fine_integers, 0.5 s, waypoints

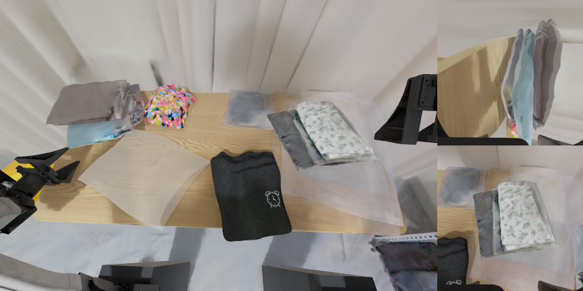R 303 -291 302, 65 1 -76, 0 -100 0, 73. L 363 554 55, 97 -5 -22, 23 1 97, 64. Camera 98 46 571, 54 2 -84, 4 -100 0
30298,-29052,30226,-29419,-39,-10866,7348,36335,55425,5518,13831,13464,10462,6393

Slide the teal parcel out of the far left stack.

30298,-29054,30221,-29430,-37,-10841,7348,37391,55729,5747,13854,13492,10492,6367
